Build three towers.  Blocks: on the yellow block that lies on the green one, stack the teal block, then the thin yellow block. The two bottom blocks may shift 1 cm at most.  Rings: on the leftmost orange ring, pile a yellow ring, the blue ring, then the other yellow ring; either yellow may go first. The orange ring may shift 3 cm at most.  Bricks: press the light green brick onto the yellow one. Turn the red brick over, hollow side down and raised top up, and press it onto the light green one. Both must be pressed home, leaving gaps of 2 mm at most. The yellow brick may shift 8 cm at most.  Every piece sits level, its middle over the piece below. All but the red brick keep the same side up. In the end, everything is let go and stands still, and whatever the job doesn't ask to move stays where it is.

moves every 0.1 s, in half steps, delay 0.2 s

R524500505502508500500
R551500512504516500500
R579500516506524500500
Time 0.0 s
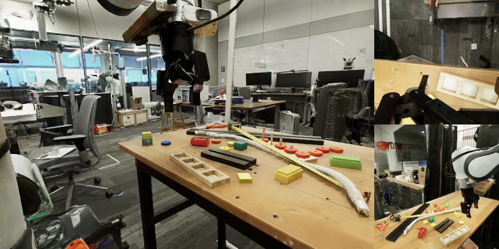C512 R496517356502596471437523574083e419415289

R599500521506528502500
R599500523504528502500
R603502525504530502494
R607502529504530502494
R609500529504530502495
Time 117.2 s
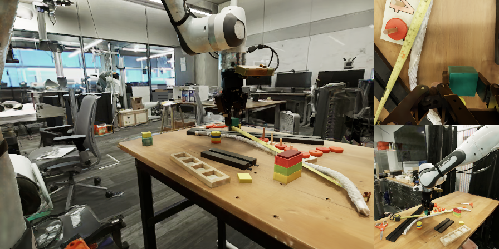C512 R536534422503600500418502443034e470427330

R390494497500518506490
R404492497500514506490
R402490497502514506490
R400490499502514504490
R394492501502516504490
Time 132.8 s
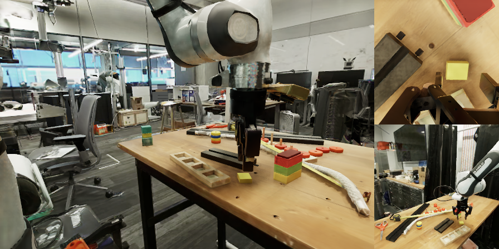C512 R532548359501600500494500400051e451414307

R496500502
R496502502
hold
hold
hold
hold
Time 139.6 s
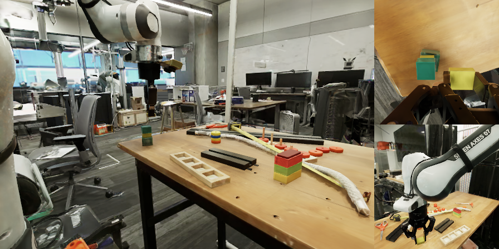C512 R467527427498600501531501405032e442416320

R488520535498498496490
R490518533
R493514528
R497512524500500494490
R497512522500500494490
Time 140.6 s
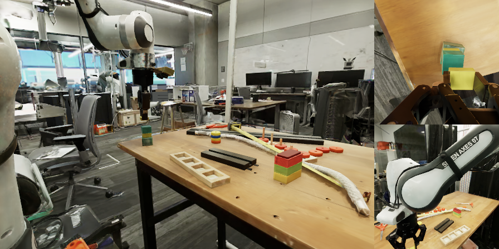C512 R459532435497600499535500406032e446418327

R509504512502502494490
R509504512502502494490
R509504512502502494490
R504504510
R502504508
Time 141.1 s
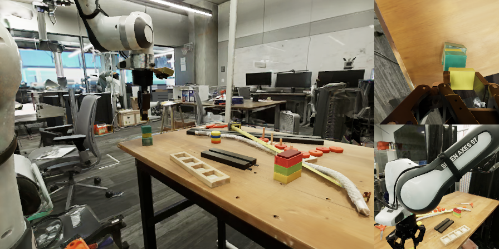C512 R459532436498600499535500406032e446419328

R502502506
R502500504
R502500502
hold
hold
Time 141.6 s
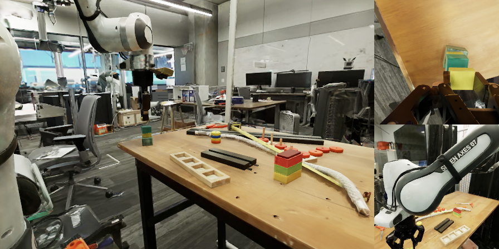C512 R460532437500600500534500406032e446419329

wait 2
R500506498
R500512498
R500518498
R500522496
R500524496
R500522494
R500516494
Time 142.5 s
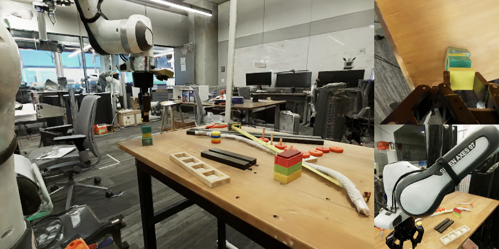C512 R460534438500600500534500406032e447420330

R500512494
R502508492
R502506492
R502506492
R502506492
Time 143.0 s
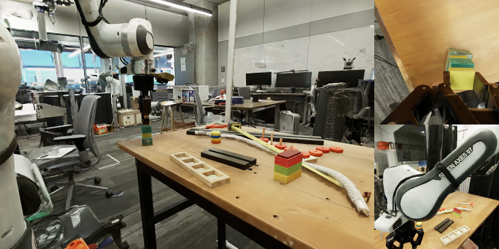C512 R460537438500600500534500406032e448420331

R502506492
R500506492
R500508492
R502508492
R502506494
R502504496
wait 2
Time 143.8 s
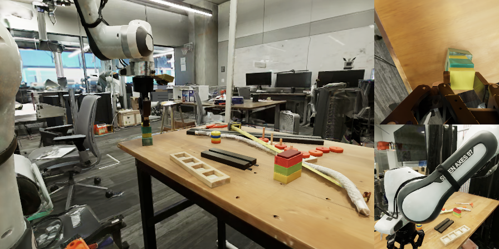C512 R460538437500600500534500406032e448420331

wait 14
R500500498500500500518
R500500498498500500518
R500500498498500500518
R498498500500500500510
R496492506
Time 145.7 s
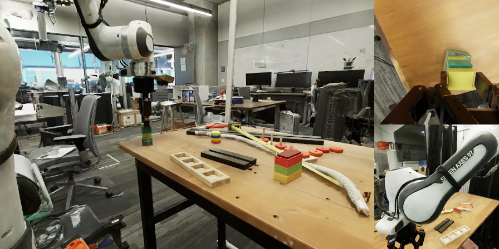C512 R460539437500600500534500406043e448420331

R494492506
R496492506
R498492506
R498492506
R500494506
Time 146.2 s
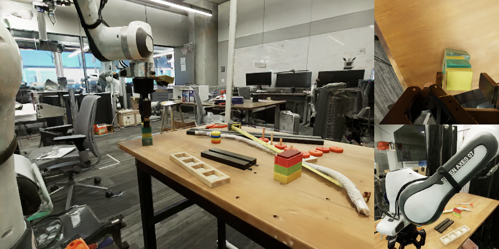C512 R460539436500600499534499406049e448420331

R498498504
hold
R498476500
R498452500
R498408498
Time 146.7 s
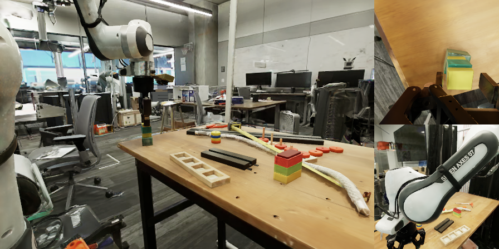C512 R460538437500600500534500406049e447420330

R496374494
R492396490
R489434488496498504500
R489476486496498506500
R491502488494496508500
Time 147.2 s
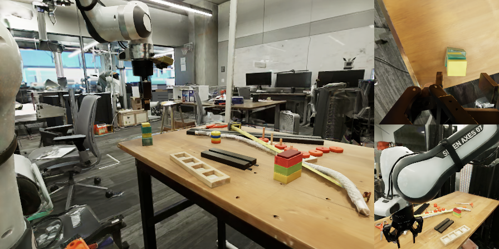C512 R461522439503600502533501406049e444418326

R492508490494498508500
R492508490494498508500
R496508494496498506500
R498506498
hold
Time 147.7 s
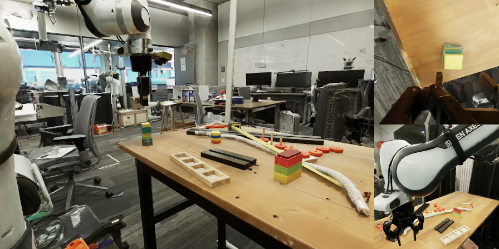C512 R460520437502600500533500406049e443417324

hold
hold
R500496504
R500496504
hold
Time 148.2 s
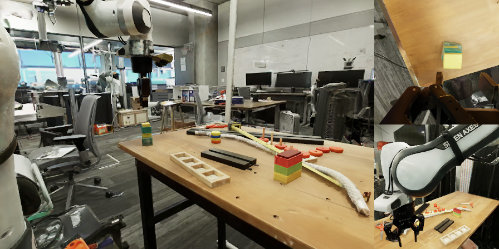C512 R460521437500600500534500406049e444417325

hold
hold
hold
hold
hold
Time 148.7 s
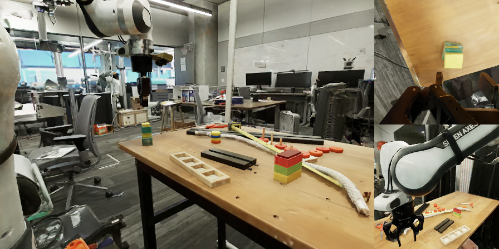C512 R460520437500600500534500406049e444417325

hold
hold
hold
hold
hold
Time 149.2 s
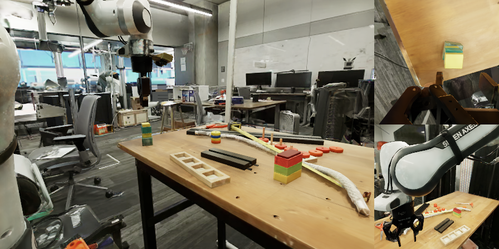C512 R460520437500600500534500406049e444417325

hold
hold
hold
hold
hold
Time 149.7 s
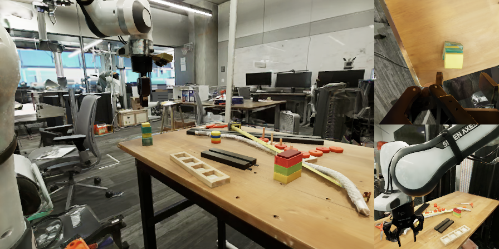C512 R460520437500600500534500406049e444417325

done
